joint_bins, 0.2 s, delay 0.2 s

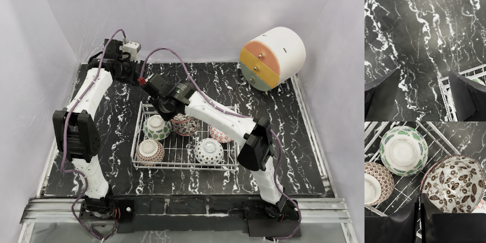R joints 56 120 122 -62 15 10, 305 77 198, 50 26 -83, 63 -77 14, 3. L joints -8 108 100 -41 10 9, 480 220 193, 63 -26 -73, -35 -94 3, 72. Camera -194 8 960, 52 2 -85, 0 -100 -2

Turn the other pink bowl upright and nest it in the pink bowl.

129 134 134 123 131 128 0 128 127 126 129 127 127 210
